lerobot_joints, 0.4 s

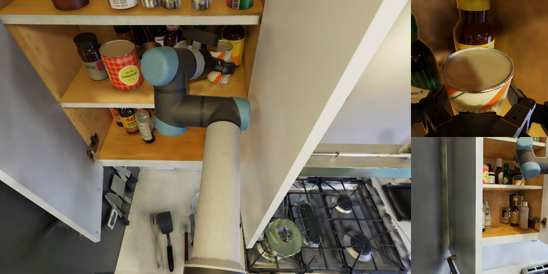R joints -195 -73 68 -146 -114 13, 743 -166 916, 66 -61 -44, -67 -74 0, 85. Camera 143 -26 1305, 62 -10 -78, -16 -99 -1
{"j1.pos": -195.1, "j2.pos": -72.9, "j3.pos": 67.6, "j4.pos": -145.7, "j5.pos": -114.4, "j6.pos": 12.7, "grip.pos": 100}

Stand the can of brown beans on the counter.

{"j1.pos": -195.1, "j2.pos": -72.9, "j3.pos": 67.6, "j4.pos": -145.7, "j5.pos": -114.4, "j6.pos": 12.7, "grip.pos": 53}
